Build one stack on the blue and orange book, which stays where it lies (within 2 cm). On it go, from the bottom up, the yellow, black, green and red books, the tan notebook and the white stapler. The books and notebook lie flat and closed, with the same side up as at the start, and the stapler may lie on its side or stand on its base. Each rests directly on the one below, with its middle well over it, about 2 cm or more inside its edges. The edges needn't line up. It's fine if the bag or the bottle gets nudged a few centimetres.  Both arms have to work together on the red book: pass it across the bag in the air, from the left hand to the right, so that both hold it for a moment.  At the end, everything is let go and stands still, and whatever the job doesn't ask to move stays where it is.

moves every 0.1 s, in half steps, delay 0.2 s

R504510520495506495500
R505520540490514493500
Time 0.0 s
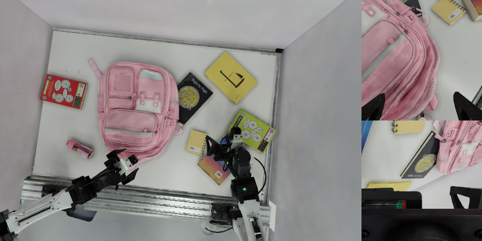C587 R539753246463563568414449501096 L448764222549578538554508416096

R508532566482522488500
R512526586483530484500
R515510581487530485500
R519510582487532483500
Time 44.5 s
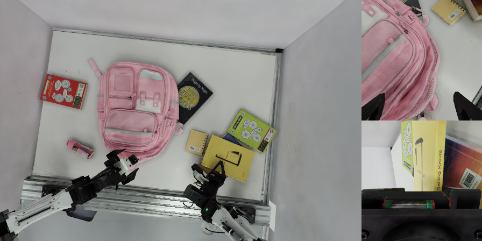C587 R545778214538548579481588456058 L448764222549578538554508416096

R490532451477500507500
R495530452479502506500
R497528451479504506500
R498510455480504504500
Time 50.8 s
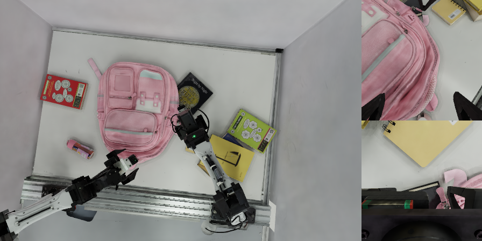C587 R512787260494597524410505456086 L448764222549578538554508416096

R491538507498502509500
R494538502496502509500
R493536504496502507500
R493536504496502507500
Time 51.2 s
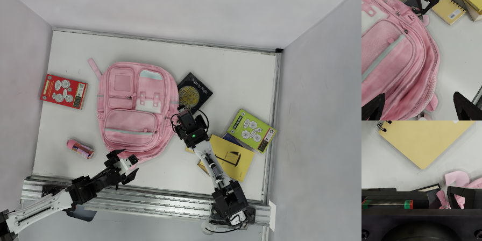C587 R512790260493597525410505456086 L448764222549578538554508416096

R495534504496502507500
R495530504498502507500
R494524502498502509500
R496520501498502507500
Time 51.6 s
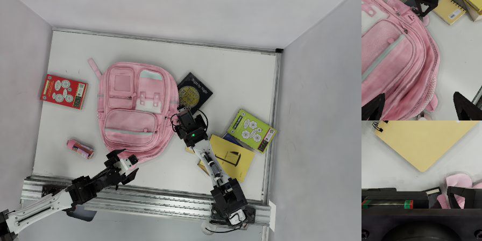C587 R511792261493597524410504456086 L448764222549578538554508416096

R496518501496502507500
R494516502496502507500
R494516502496502507500
R497514503498502507500
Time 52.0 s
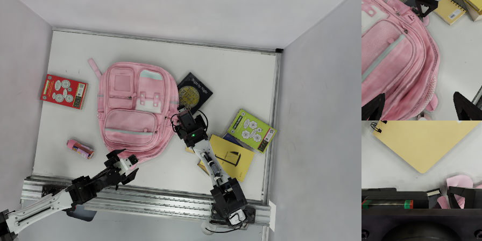C587 R511793261493597525410504456086 L448764222549578538554508416096

R497510503497502505500
R498504501
hold
hold
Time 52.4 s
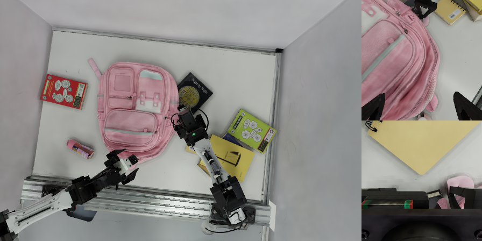C587 R511795261490597523410501457086 L448764222549578538554508416096

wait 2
R505498505
R513496509
R518496514
R521496517
R522496519
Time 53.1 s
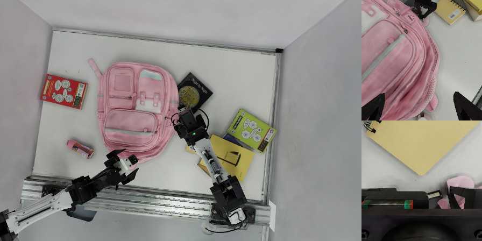C587 R511795261490597523409500458086 L448764222549578538554508416096

R522494519
R522496521
R525494524
R532494526
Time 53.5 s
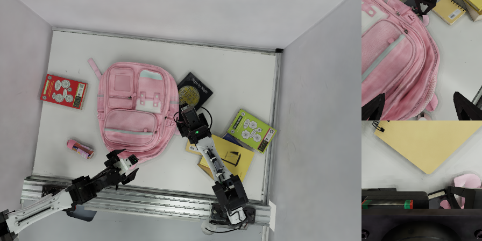C587 R514795263488597523409498459086 L448764222549578538554508416096

R535496528
R542496530
R545496533
R550494538
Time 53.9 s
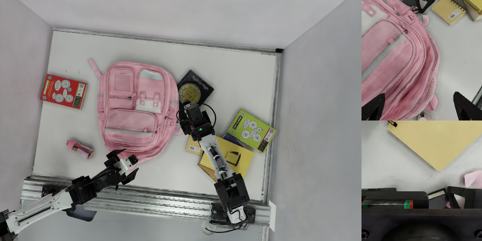C587 R517795266488597523409498459086 L448764222549578538554508416096

R553494539501496496500
R558494544501496496500
R559492546501496496500
R564492551501494496500
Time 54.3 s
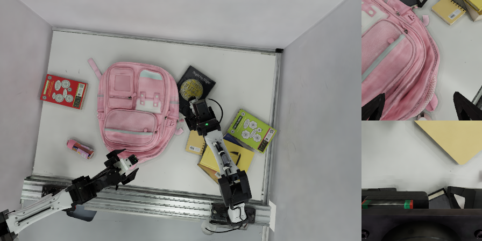C587 R523795270488597523409498460086 L448764222549578538554508416096

R567492552501494496500
R569492553501494496500
R568490551501494496500
R555490541501492496500
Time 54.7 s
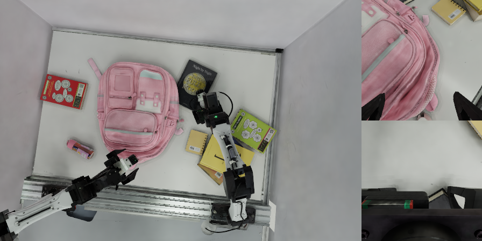C587 R532795278488596523408498460086 L448764222549578538554508416096

R542490530501492496500
R528492519499492496500
R521490515499492496500
R516490512499494496500
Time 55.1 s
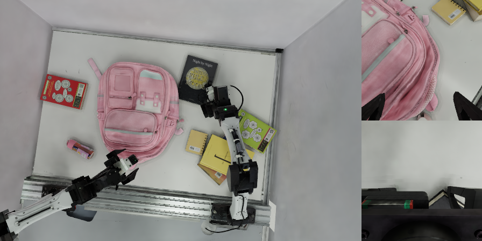C587 R540795285488596524408499461086 L448764222549578538554508416096

R513490509501494496500
R496492485501496496500
R482496466501496496500
R481496464
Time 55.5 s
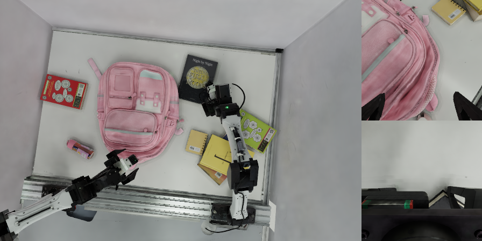C587 R541795286488597523409498460086 L448764222549578538554508416096

R479476462
R476458465
R479434469
R482410472
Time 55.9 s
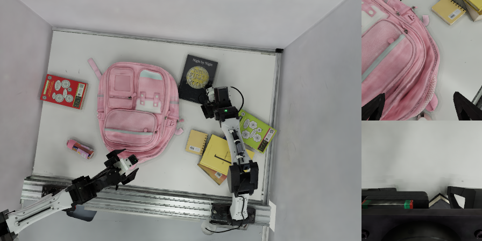C587 R540795283489596525409500459086 L448764222549578538554508416096

R486412481
R490416494506498500500
R494428500508498500500
R493440498508498500500
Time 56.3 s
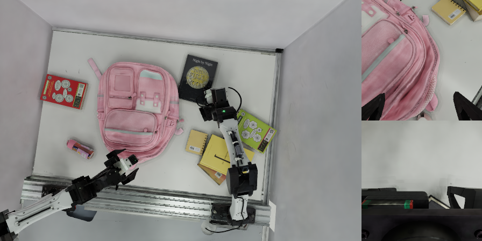C587 R539792280490597520409499459086 L448764222549578538554508416096

R494446500506498500500
R492446500506498500500
R492450502508498500500
R493460504508498500500
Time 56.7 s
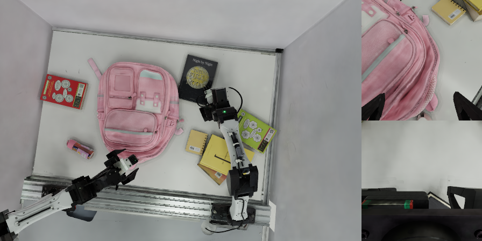C587 R539790279490597520409499459086 L448764222549578538554508416096

R495478504
R501500502
R502512501
R504514499
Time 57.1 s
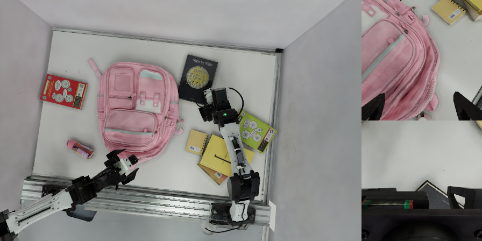C587 R537782280489596524409500458086 L448764222549578538554508416096

R502514501
R502514501
R502514501
R502514499
R502514499
R502514499
R502514499
R502512499
R500506500
hold
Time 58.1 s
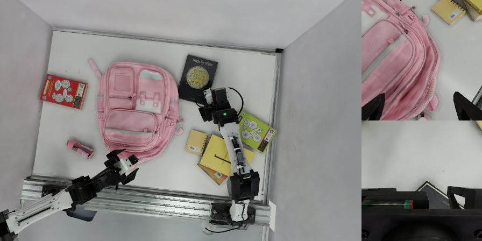C587 R537784280489597523409500458086 L448764222549578538554508416096

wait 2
R492500502500508500500
R484500502500516500500
R472500504500532500500
R458502506500542500500
R450500506501548502500
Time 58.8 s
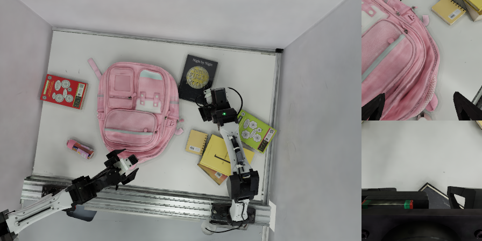C587 R537784280490597523408500461086 L448764222549578538554508416096

R452502505501554502500
R459502503500558500500
R463502502500560500500
R465504500498560499500
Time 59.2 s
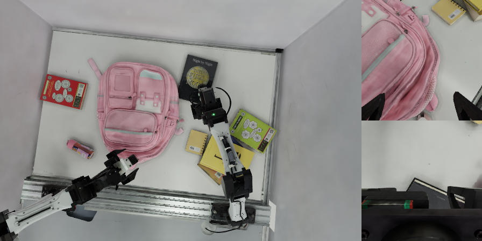C587 R527784281495596526402500482086 L448764222549578538554508416096

R465504495496560499500
R471504494495556497500
R476504490495552497500
R488504487495542495500
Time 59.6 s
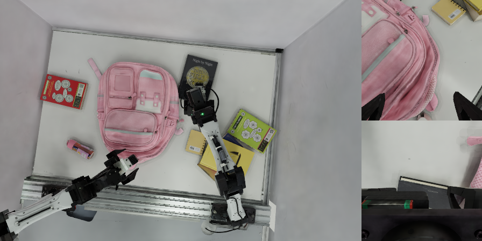C587 R521785283500596527400499504086 L448764222549578538554508416096

R494504487495534495500
R503518489495524495500
R508532492496516495500
R510536491496510495500
